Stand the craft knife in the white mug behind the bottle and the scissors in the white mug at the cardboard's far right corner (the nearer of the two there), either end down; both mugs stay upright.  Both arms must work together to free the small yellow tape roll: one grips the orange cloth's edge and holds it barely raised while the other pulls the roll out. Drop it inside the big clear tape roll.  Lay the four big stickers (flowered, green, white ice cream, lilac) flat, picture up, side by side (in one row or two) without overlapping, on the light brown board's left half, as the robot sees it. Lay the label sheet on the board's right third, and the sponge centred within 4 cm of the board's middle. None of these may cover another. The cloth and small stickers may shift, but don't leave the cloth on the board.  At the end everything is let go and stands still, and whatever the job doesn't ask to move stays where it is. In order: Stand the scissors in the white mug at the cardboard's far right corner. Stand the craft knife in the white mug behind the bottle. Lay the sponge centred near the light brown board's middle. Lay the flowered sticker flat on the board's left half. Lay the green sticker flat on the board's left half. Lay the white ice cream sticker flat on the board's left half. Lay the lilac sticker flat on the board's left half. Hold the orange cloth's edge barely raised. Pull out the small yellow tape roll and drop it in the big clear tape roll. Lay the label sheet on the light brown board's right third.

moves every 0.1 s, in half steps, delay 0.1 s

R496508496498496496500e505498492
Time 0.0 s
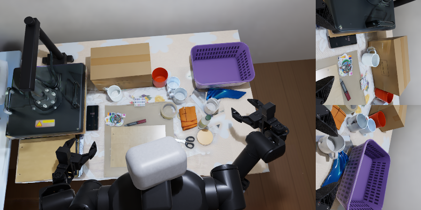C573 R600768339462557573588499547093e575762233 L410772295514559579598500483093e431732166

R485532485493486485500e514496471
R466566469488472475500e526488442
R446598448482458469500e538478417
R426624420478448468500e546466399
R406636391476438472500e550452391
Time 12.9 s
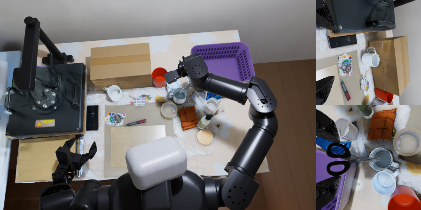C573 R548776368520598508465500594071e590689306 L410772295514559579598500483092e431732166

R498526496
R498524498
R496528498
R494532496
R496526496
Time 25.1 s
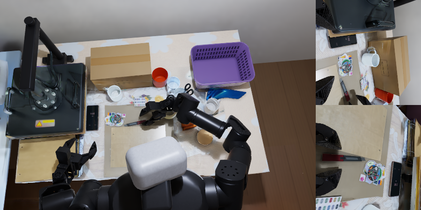C573 R474812326431571483475499597042e583743285 L410772295514559579598500483092e431732166

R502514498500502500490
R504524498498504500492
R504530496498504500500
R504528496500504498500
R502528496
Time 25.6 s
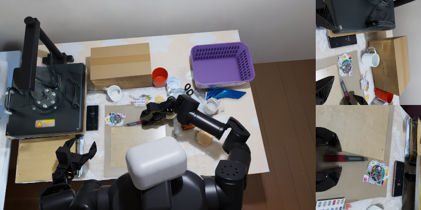C573 R475817325431571485478499597032e582744284 L410772295514559579598500483092e431732166

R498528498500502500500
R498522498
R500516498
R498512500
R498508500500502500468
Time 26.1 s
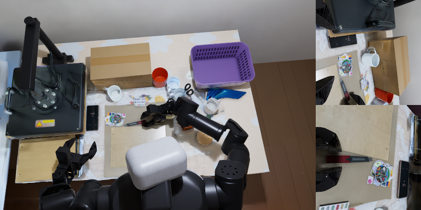C573 R474821325431571485479499598028e581745283 L410772295514559579598500483092e431732166

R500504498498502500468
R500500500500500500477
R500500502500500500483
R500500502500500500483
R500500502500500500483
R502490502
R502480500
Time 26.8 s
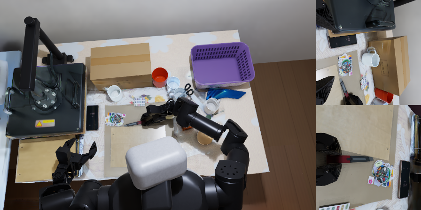C573 R474822324431571485479500598018e582745283 L410772295514559579598500483092e431732166

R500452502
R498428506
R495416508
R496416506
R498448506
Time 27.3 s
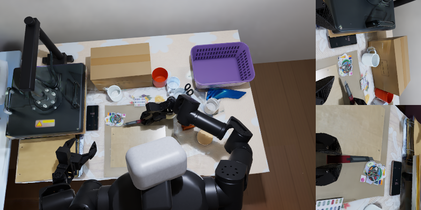C573 R474806324431571485479500598018e585742284 L410772295514559579598500483092e431732166

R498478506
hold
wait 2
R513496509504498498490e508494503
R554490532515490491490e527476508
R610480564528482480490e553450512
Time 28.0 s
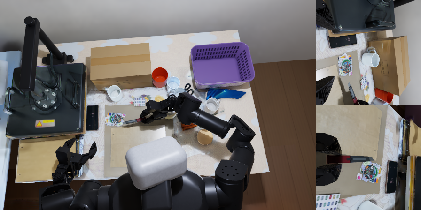C573 R478804326433573486475497597018e590737285 L410772295514559579598500483092e431732166

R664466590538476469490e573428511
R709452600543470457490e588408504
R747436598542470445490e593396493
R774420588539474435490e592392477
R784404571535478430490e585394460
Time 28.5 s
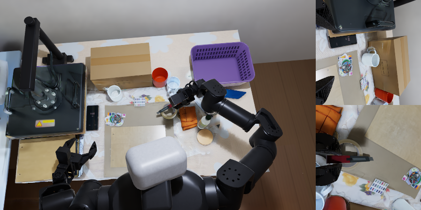C573 R541789350478597504443484581018e610716282 L410772295514559579598500483092e431732166

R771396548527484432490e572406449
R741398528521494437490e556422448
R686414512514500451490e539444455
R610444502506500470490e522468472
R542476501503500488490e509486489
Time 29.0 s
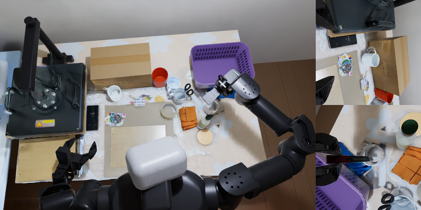C573 R587770354519597516436500577018e622701274 L410772295514559579598500483092e431732166

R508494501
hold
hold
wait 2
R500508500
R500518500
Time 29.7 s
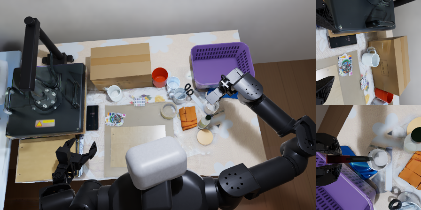C573 R588769355520596517436500577018e623699273 L410772295514559579598500483092e431732166

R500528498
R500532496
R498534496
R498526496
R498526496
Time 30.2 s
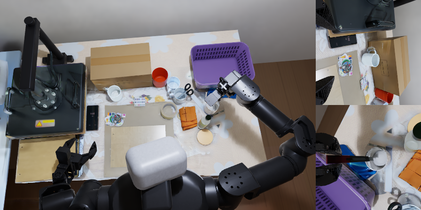C573 R588776354520596517436500577018e623701273 L410772295514559579598500483092e431732166

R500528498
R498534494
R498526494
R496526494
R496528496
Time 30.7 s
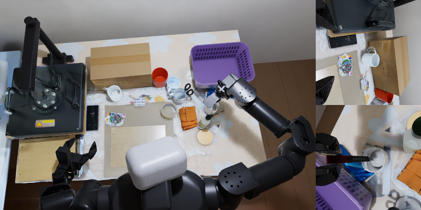C573 R587782354520596517436500577018e622703273 L410772295514559579598500483092e431732166

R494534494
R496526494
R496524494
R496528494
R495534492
